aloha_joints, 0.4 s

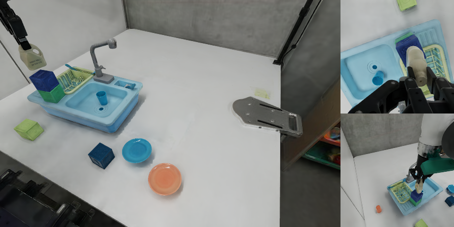R joints 6 11 23 -122 -5 131 49, 494 266 313, -1 0 -100, 28 96 0, 22. Camera 205 -344 543, 64 27 -72, 40 -91 2
[0.104, 0.186, 0.399, -2.134, -0.083, 2.286, 0.849, 0.25]

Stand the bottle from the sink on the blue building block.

[0.105, 0.206, 0.398, -2.153, -0.096, 2.325, 0.858, 0.00]
